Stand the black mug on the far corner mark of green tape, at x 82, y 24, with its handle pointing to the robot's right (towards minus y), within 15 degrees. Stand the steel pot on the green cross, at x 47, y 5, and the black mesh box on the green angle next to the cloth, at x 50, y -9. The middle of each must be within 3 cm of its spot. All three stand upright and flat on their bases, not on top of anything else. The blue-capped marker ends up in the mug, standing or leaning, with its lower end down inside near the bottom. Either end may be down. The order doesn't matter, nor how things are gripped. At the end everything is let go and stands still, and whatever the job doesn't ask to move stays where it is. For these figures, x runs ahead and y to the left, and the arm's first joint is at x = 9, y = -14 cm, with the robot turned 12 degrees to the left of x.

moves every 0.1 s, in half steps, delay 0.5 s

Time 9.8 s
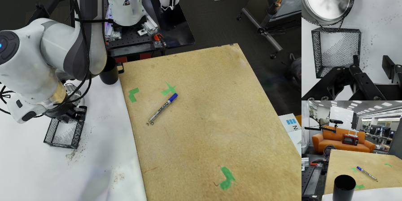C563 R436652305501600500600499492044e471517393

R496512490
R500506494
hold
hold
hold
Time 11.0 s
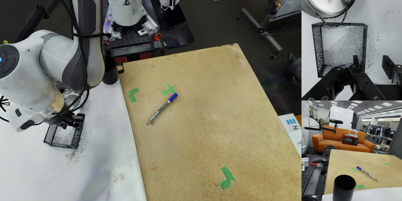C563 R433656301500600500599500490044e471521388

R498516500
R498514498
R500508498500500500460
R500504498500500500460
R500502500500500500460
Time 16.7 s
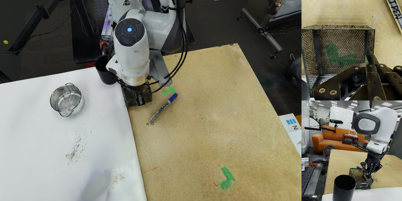C563 R487668333500600501526501403003e494513403

R500502498500500500520
R500502498500500500511
hold
hold
hold
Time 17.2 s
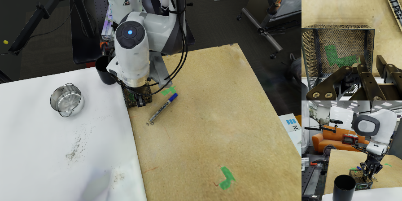C563 R487669333499600501526501403029e495514402

hold
R500480500
R500460500
R492424508498510504500
R482404518498518510500
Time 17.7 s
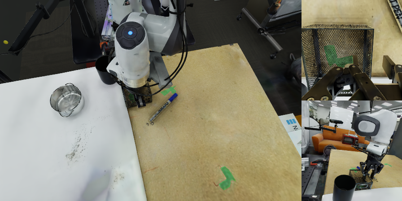C563 R487670333499600501526501403045e494513403

R455412537498524518500
R433430551498530522500
R425456551498528520500
R439464545500522516500
R445470537502520514500
R445476537502520516500
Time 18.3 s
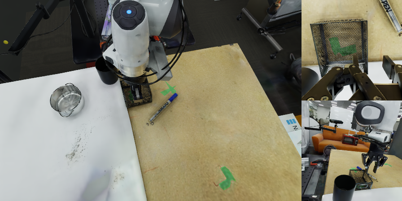C563 R485655334495600499517500401045e488506414

R447482537500520514500
R451484533500518512500
R468488523500512508500
R476500520500510508500
R480510518500510508500
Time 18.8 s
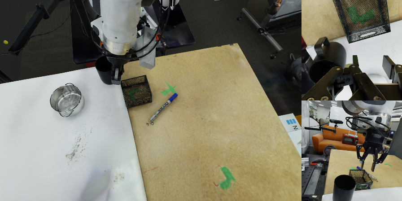C563 R468644344480598502494501400045e470499428

R480512518502508506500
R482508512502506504500
R486506510500506504500
R488508508500506504500
R490508508500506504500
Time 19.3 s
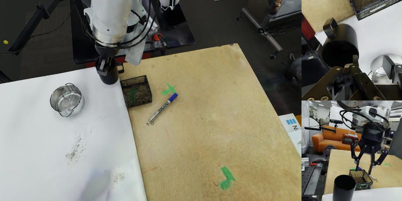C563 R458641351472596506481500402045e461499434

R488508508500506504500
R490506508500504504500
R494504506
R498502502
hold
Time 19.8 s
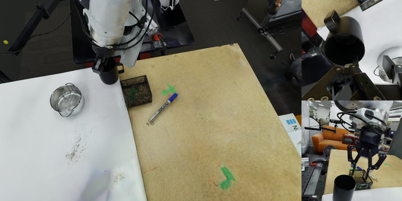C563 R454643354469595509475501403045e463499433

hold
hold
R492524508500506500500
R486546514500512500500
R490556510500508500500
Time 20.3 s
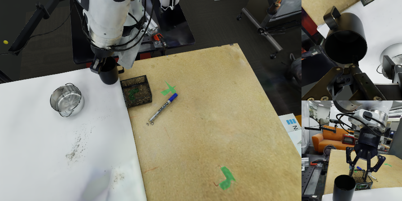C563 R452644355467594510472500404045e465499431

R500546500
R506530498
R502524500
R502516500
R500514500
R502508500500500500460
R500506500500500500460
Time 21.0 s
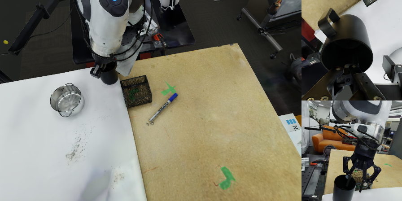C563 R450654357467594512467500405045e475501422

R502502500498500500460
R502500498498500500468
R500500500500500500478
R500500500500500498488
R500492500500500498494
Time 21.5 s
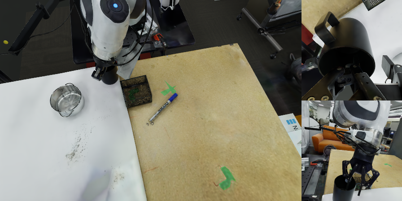C563 R450658357467594512467500405037e479503418

R500484500500500500494
R500464500500500500494
R500448502
R500436500
R498436502
